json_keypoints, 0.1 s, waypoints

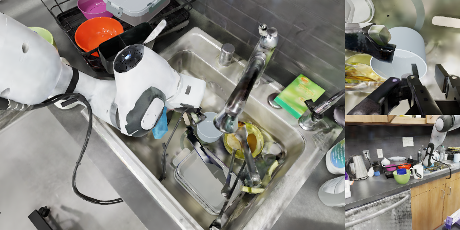R 713 -213 -56, 39 -32 -86, 48 87 -10, 30. Camera 417 -356 560, 34 30 -89, 65 -76 0
{"arm": {"points": [666.3, -174.4, 48.2, 701.1, -234.4, -52.9, 725.1, -191.0, -58.1]}}

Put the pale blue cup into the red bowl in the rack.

{"arm": {"points": [680.6, -182.9, 23.0, 716.6, -241.5, -78.1, 739.1, -200.4, -82.9]}}
